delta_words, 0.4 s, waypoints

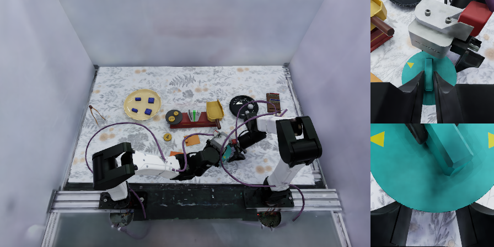R 175 943 371, -78 56 -28, -32 1 95, 57. L 134 844 357, 63 37 68, 74 -2 -67, 12. Camera 968, -2 87 50, 100 2 0

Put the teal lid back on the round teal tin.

R right 0 tipaway 0 close 41 L left 5 down 9 near 1 tipleft 1 close 12
